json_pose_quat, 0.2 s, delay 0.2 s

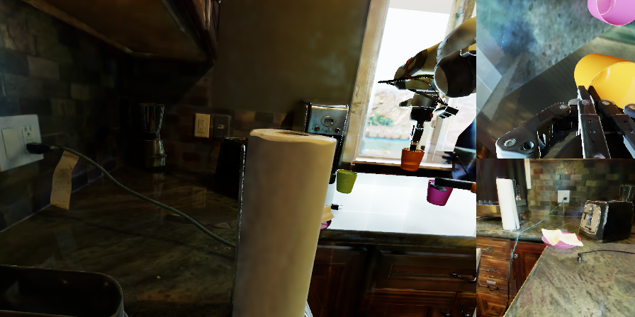R 420 -610 194, -3 8 -100, -37 92 9, 4. Camera 97 552 309, 77 -59 -22, -59 -80 8
{"arm": {"position": [0.420, -0.610, 0.194], "rotation": [0.007, 0.191, -0.981, -0.044], "gripper": 0.004}}

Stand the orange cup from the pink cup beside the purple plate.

{"arm": {"position": [0.453, -0.570, 0.191], "rotation": [0.015, 0.235, -0.970, -0.055], "gripper": 0.000}}
